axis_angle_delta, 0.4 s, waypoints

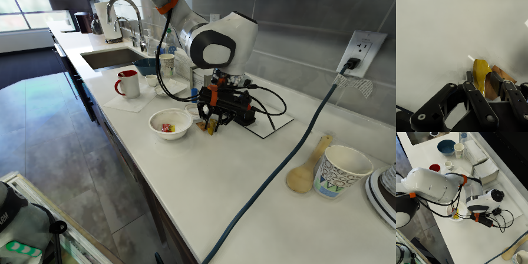R 534 -203 17, -8 18 -98, -31 93 19, 30. Camera 71 -423 404, 67 40 -63, 51 -86 -1

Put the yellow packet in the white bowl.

position: 0.3 -0.4 -0.2; rotation: -0.65 -0.74 -0.17 1.4; gripper: 0.0
